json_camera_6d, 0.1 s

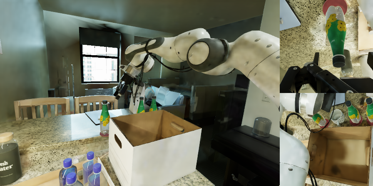R -155 28 859, -54 84 -1, 33 20 -92, 83. Camera 549, 4 -98 -19
{"arm": {"position": [-0.155, 0.028, 0.859], "rotation": [0.779, 0.498, 0.381, 0.325, 0.198, -0.925], "gripper": 0.083}}

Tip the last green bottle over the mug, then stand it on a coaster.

{"arm": {"position": [-0.151, 0.029, 0.857], "rotation": [0.784, 0.497, 0.371, 0.321, 0.188, -0.928], "gripper": 0.082}}
